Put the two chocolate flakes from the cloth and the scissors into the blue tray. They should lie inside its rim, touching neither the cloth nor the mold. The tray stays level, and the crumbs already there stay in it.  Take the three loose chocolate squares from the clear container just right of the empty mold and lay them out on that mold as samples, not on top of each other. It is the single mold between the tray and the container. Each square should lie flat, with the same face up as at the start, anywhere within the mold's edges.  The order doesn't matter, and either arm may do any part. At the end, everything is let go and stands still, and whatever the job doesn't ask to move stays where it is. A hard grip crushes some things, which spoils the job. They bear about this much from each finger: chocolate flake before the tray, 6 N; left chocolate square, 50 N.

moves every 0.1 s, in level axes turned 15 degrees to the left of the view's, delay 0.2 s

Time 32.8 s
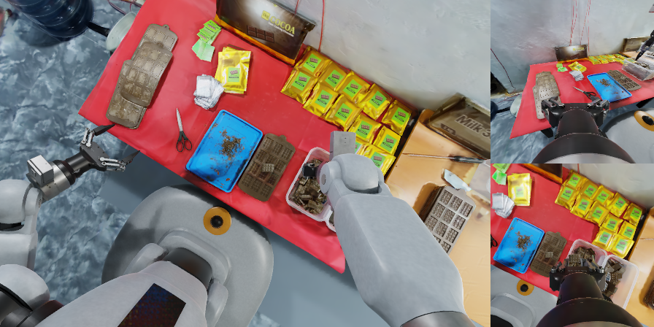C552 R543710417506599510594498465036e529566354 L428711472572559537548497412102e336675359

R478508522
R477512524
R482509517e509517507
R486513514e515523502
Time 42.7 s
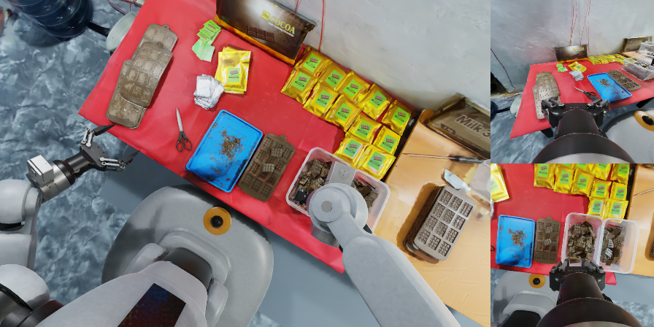C552 R533710397503600499579497439034e549592323 L428711472572559537548497412102e336675359

R464506524500497504490e513583503
R463510525500497504490e504557520
R470509520500497504490e500529523
R475513517500496502490e499508526
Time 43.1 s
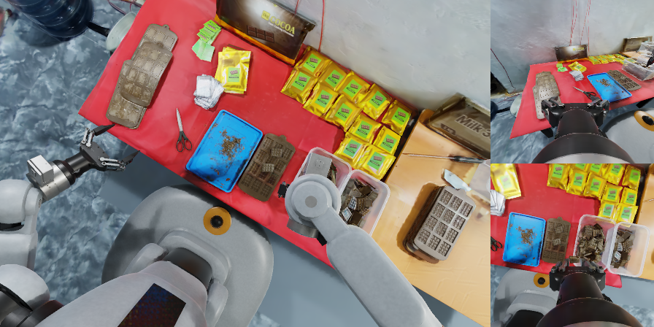C552 R522711406504600500583497444034e554616324 L428711472572559537548497412102e336675359

R477518518500495501490e497499532
R484513511499496500490
R490516508
R490522510
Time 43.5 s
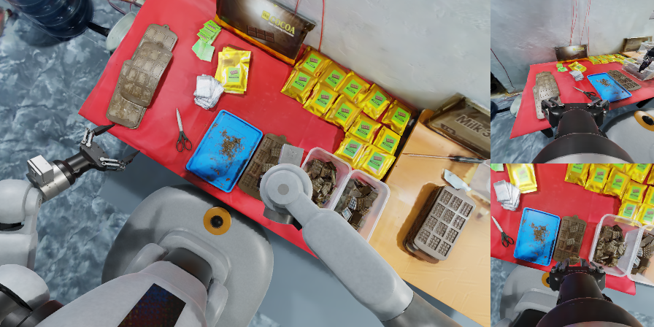C552 R513716412501600500586499450034e553622334 L428711472572559537548497412102e336675359

R487529507e496505521
R491527504e497503517
R498517501
R498514501
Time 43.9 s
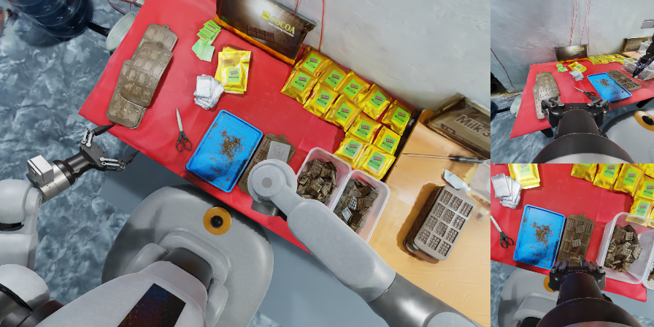C552 R509725416502600500586499449034e552624340 L428711472572559537548497412102e336675359

R497515500
R497515499
R498513500
R499511500
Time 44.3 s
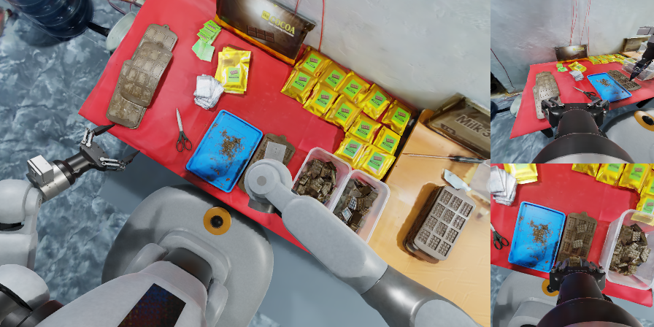C552 R509730416502600500586498449034e552625342 L428711472572559537548497412102e336675359

R499510499
R499509499
R499506500e499498503
R499506500e499498503
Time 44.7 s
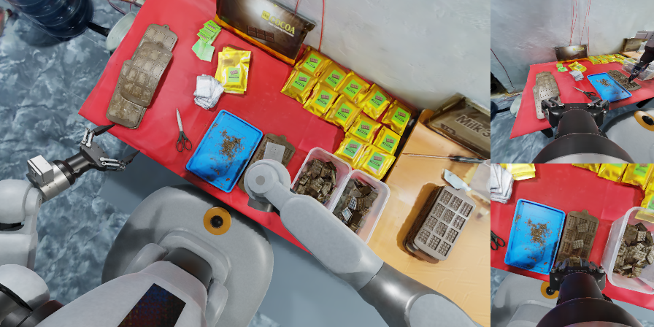C552 R509732416502600500586498449034e551627343 L428711472572559537548497412102e336675359

R501506500
R501505500
R500504500500500500514
R499503500500500500513
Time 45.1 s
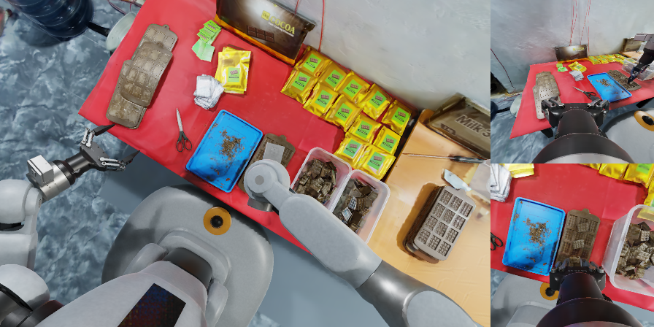C552 R509734416502600500586498449034e551627344 L428711472572559537548497412102e336675359

R499503500500500500510
R499503499
R499502499
hold
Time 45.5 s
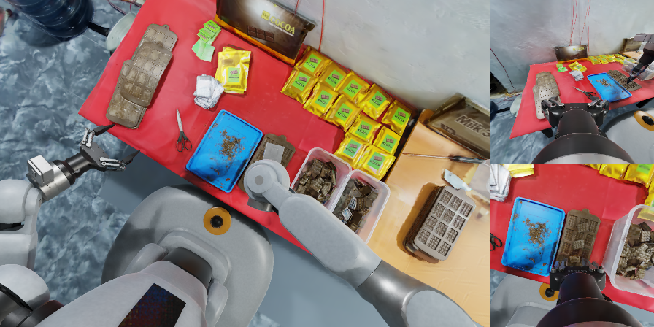C552 R508735416502600500586498449045e551627344 L428711472572559537548497412102e336675359

hold
hold
R499486500 L505502500497495503483
R499471499502500499500 L510504501494491505483
R501466503504500498500 L516499498496493504487e442454548
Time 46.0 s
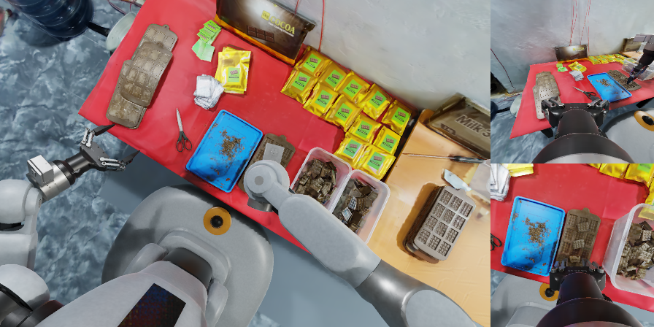C552 R508735416502600499586498449045e551627344 L427712472570560538550496414100e334673361

R501464501504500498500 L513507493494493507479e434439573
R502462499503500498500 L514510492492491508482
R502470500503499499500 L512508492493494507487e473467574
R505472497503499498500 L514508493493492508479e490482579
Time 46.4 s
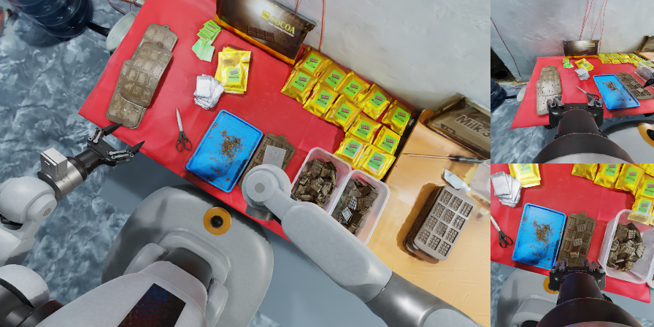C552 R508721415504600503586498449045e552620339 L432713475559568544565493424072e318661383

R506469490503500498500 L515508496492489508482
R510468487504500498500 L520506496492488508471
R512472484504500498500 L521505498492488508480e535528577
R512479481503500498500e500479470 L522505499492488507487e542522577
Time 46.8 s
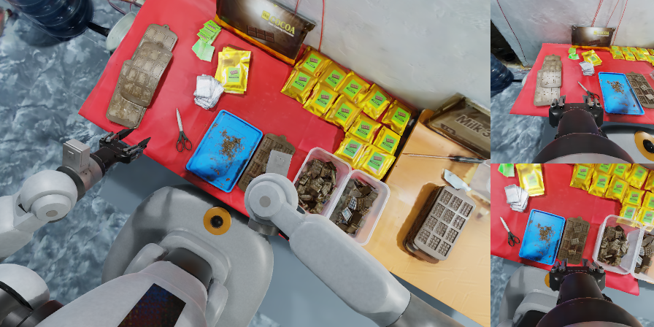C552 R510710411506600507586499449045e553614332 L435717473542580543578493437048e319659413

R512484481502499498500e499480471 L519506503493488508500
R513489482502499498500 L520509502492488507500
R511492484 L523510501491487505500e547464586
R508494486 L519512505492487505500e545444584
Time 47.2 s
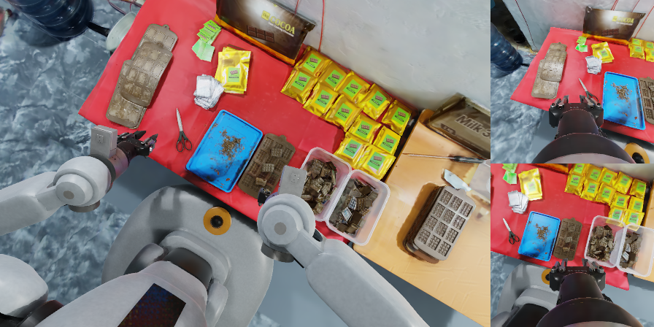C552 R514704405507599510586498449045e553609322 L441720472527588539588495452035e333666437

R508495488501500499500e497488483 L517515508491486506500e546454563
R507496491e497486487 L518517508490485505500e545473544
R506497493 L517515510492487504500
R503498497 L510510506495493503500
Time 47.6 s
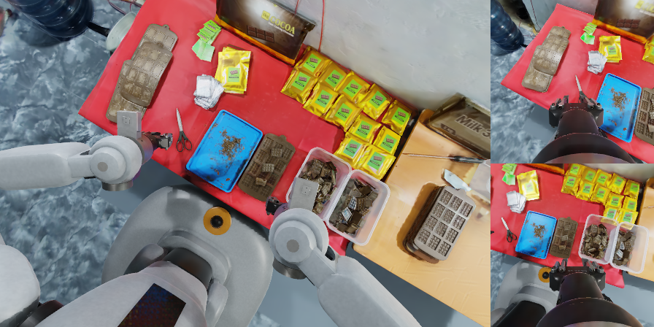C552 R517703399508599511586499449045e553607313 L450727471513595528596494474035e351654464

R501498499 L507509503496494502500e516495510
L507509502495493502500e516495509
Re498488500 L508509502495494502500
Re498487500 L505505503498496501500
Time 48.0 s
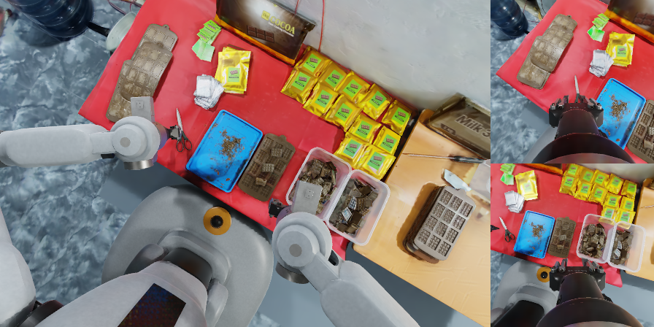C552 R518702398509599511586498449045e552605312 L454731472508598521599496484035e360651470

R502498499 L503504501498497501500
L503505500498497501500e508488508
L504505501498497501500e509486509
L502505503498497501500
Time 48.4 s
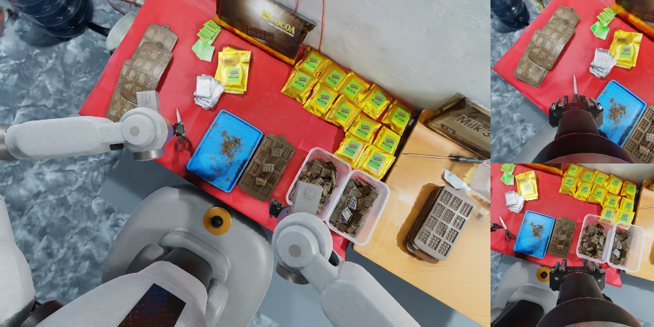C552 R518702398509599511586498449045e552602312 L456733472506598517599496490035e364651472

Re498490501 L501503502
Re498490502 L502503501499498501500
L503504500498497501500e508491506
L503504500e507488506
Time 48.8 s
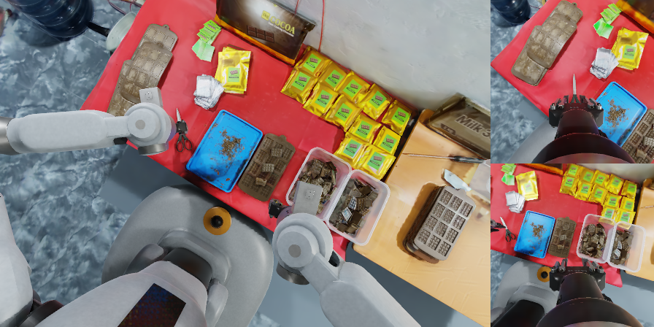C552 R518702398509599511586498449045e552601312 L456734472504599515600497493035e367648474

L500501504
L499501502
hold
hold
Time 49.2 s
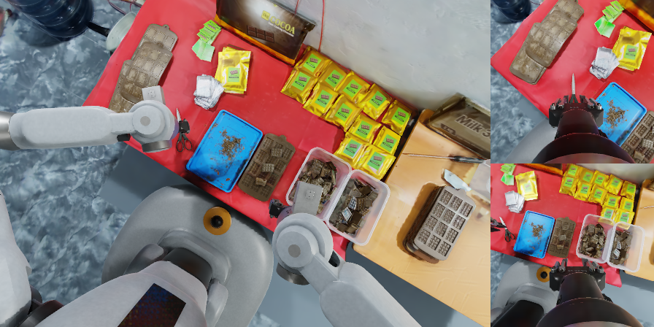C552 R518702398509599511586498449045e552600313 L457735472504599514600497495035e369646475

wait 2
L500502500
L500505500
L499506499500499500500
L499505499
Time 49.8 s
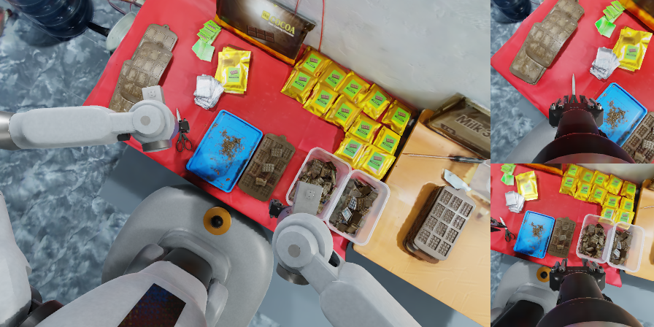C552 R518702398509599511586498449045e551600313 L457736473504599514600497495035e369646475

L500505499e503492503
L501505499e504491504
L499505500500499500500
L500504500
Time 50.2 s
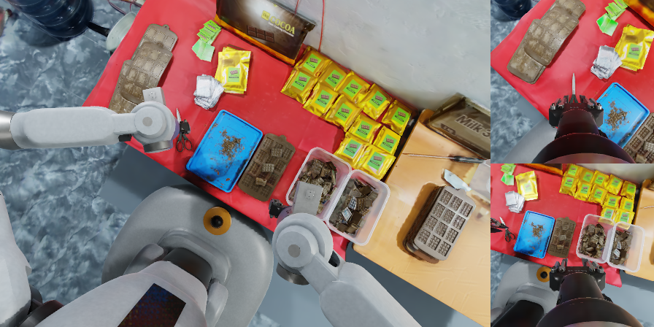C552 R518702398509599511586498449045e551600313 L457738472503599514600497496035e369645476

L500503500
L500503500
L500504499
L500504499e504494503
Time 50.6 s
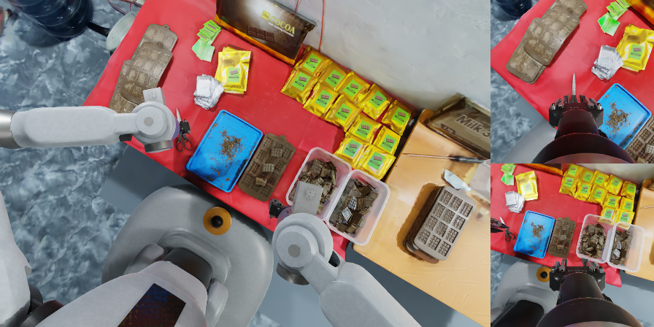C552 R518702398509599511586498449045e551600313 L457739472504599514600497497035e369644476

L500503499e504493503
L500502501
L500503500
L500503500
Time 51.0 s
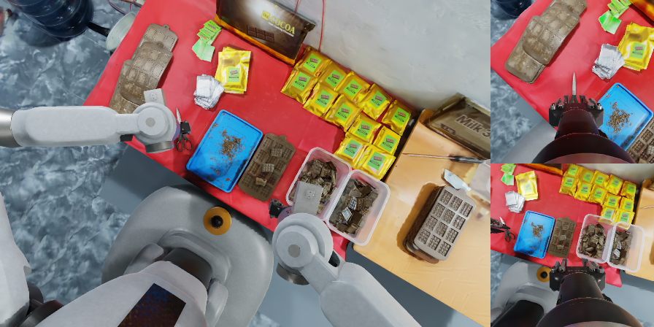C552 R518702398509599511586498449045e551600313 L457741472504599514600497497035e370643477

L500500500
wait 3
L500501500500500500465
L500501500500500500465
L500501500500500500476
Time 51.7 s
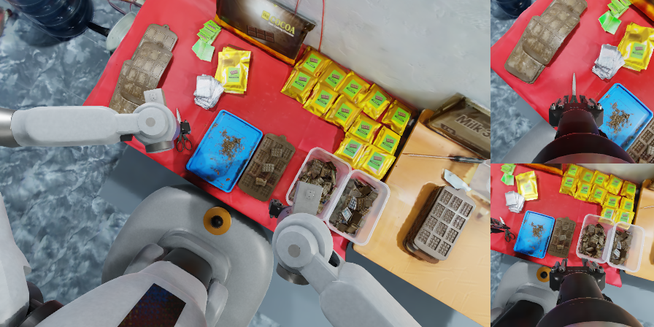C552 R518702398509599511586498449045e551600313 L457741472504599514600497497025e370642477

L500500500500500500486
L500492499500500500486
L500485500500500500486
L502479500
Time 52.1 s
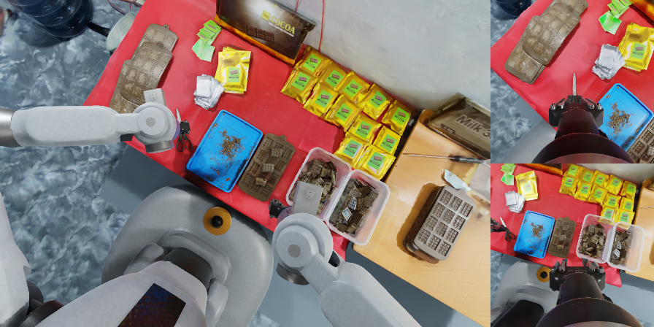C552 R518702398509599511586498449045e551600313 L456740472503599513600497497015e370642477

L503478501
L503486500
L502494501
L501498500
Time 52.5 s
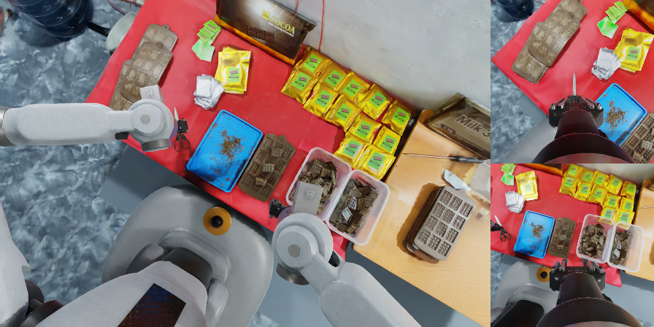C552 R518702398509599511586498449045e551600313 L457734472503599514600497497015e369640477

hold
L501498499
L501498499
hold
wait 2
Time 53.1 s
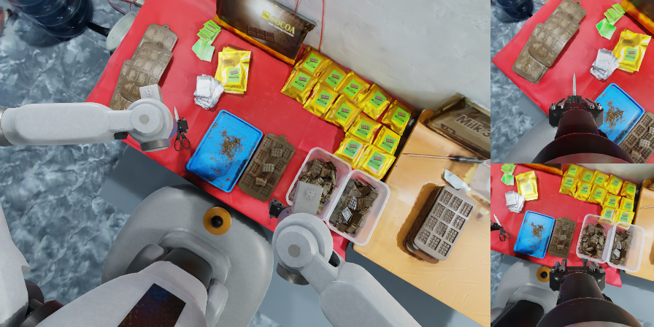C552 R518702398509599511586498449045e551600313 L457733472503599514600497497015e370640477

hold
L508499492500507500490
L516498484500515500490
L521499478500519500490
L520499478500518500490
L520499478500518500490
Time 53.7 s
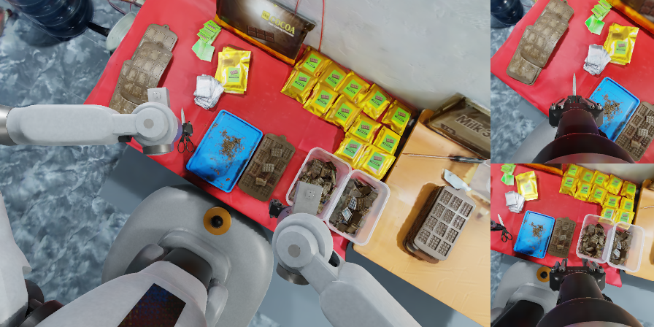C552 R518702398509599511586498449045e551600313 L462732468506599513599497484015e373641478

L520499479500518500490
L519500480500517501490e524494505
L519501480501517500490e525492505
L517504484501517500490
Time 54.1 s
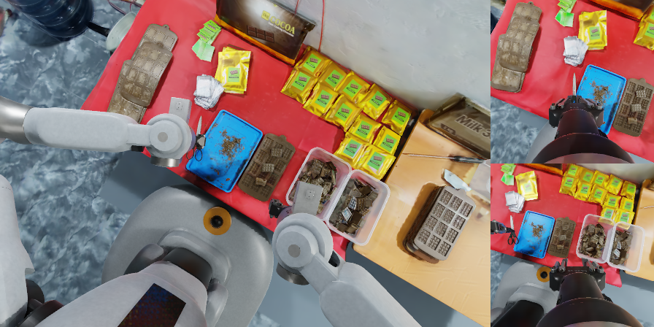C552 R518702398509599511586498449045e551600313 L470732459509599511591496459015e381642479

L513508486500516501490
L507507492500510501490
L505508496500505500490
L504510496e510492502
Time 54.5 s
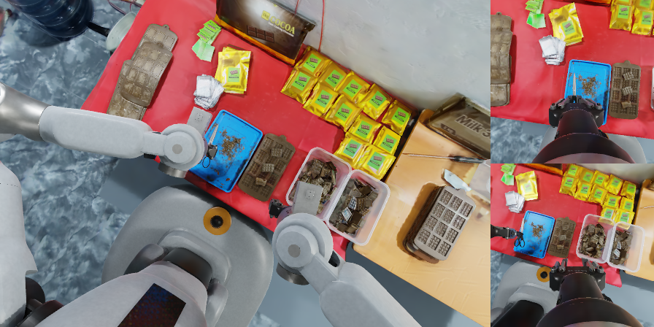C552 R518702398509599511586498449045e551600313 L477733452511599509579497439015e389640481

L503511495500502501490e512491503
L501509499
L501508500
L500508500
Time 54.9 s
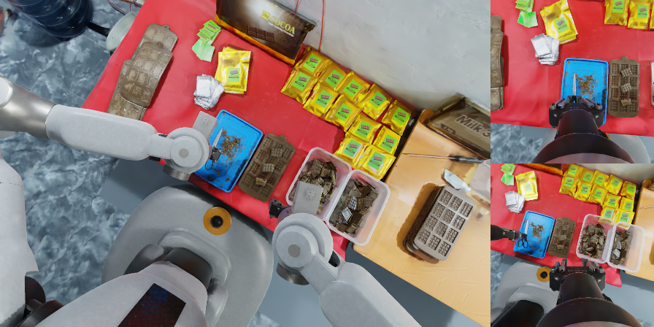C552 R518702398509599511586498449045e551600313 L479736451511599509577497436015e392639481

L499507500
L499508500e504494501
L500508500e505493502
L499505501
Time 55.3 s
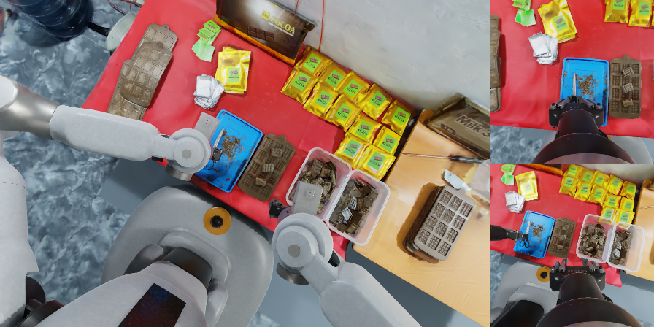C552 R518702398509599511586498449045e551600313 L479738451511599509577497436015e393639481

L499503501500500500514
L499502501500500500514
L499502501500500500512
L499502501e502496501
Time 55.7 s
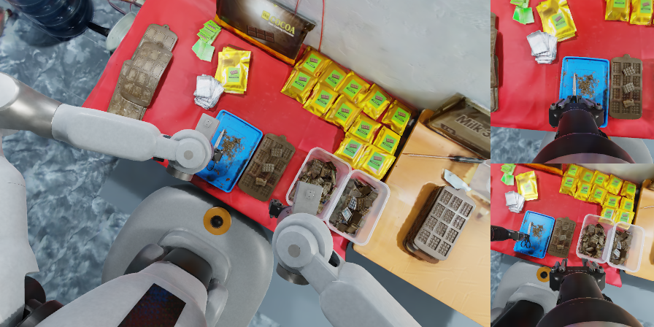C552 R518702398509599511586498449045e551600313 L479739450512599509577497436024e394638481

L498502501e502496501
hold
hold
hold
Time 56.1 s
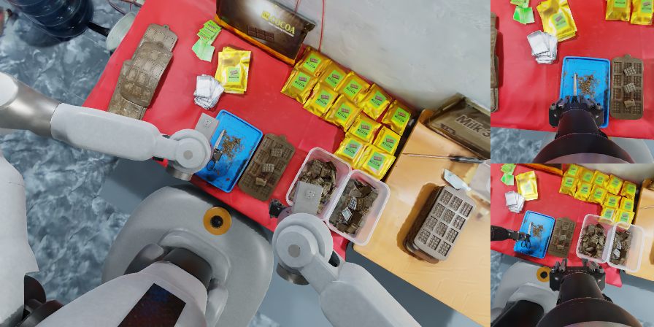C552 R518702398509599511586498449045e551600313 L479740451511599509577497436028e394636482

L498485498
L495469497
L495461496
L494464496
L491469496
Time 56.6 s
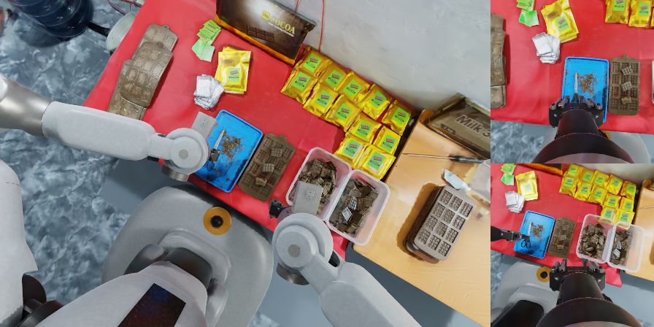C552 R518702398509599511586498449045e551600313 L476731450511599509577497437028e392633482

L490472497
L490476497
L491479497e491483501
L492483497e494483501
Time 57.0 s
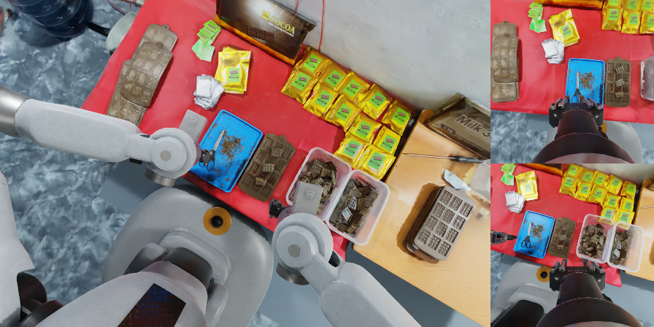C552 R518702398509599511586498449045e551600313 L472720449511599509577497437028e387628482

L492486498
L494491498
L496493498
L498495499
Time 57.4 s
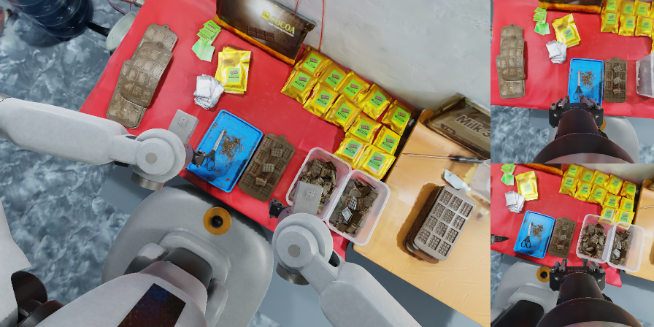C552 R518702398509599511586498449045e551600313 L469715448511599509577497436028e384623482

L500497499e502492500
Le503493500
hold
hold
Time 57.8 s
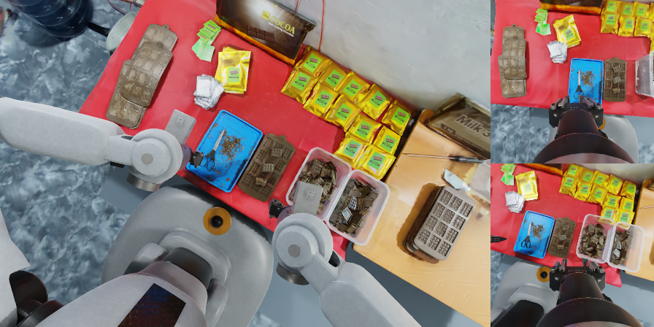C552 R518702398509599511586498449045e551600313 L468714448511599509577497437028e383622482

hold
hold
hold
hold
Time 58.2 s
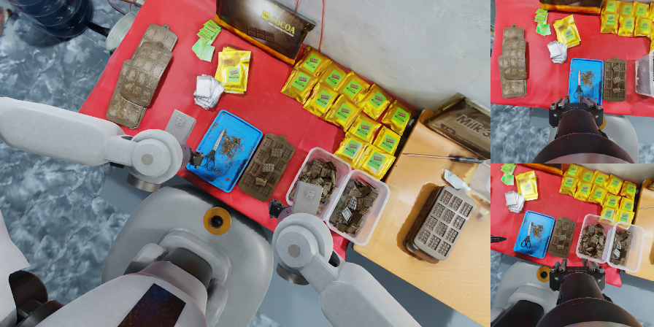C552 R518702398509599511586498449045e551600313 L468714448511599509577497436028e383621482

hold
hold
hold
hold
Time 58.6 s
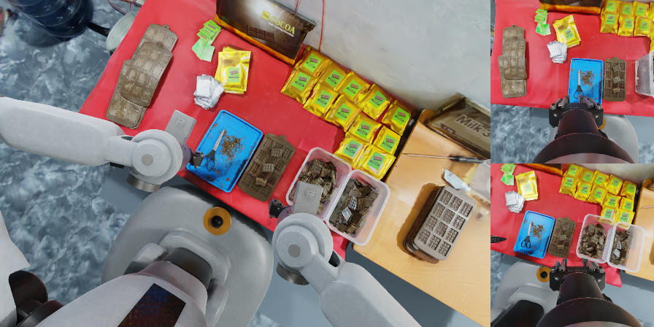C552 R518702398509599511586498449045e551600313 L468714448511599509577497436028e383621482

hold
hold
hold
hold
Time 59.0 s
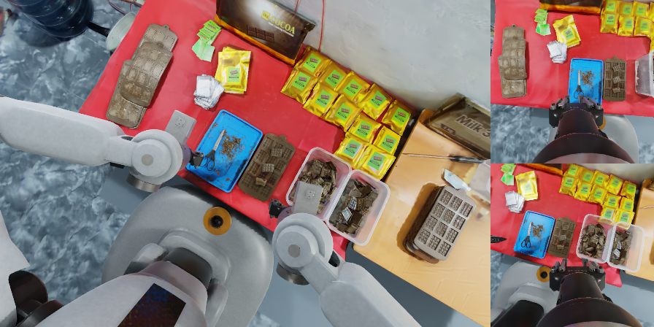C552 R518702398509599511586498449045e551600313 L468714448511599509577497436028e383621482

done
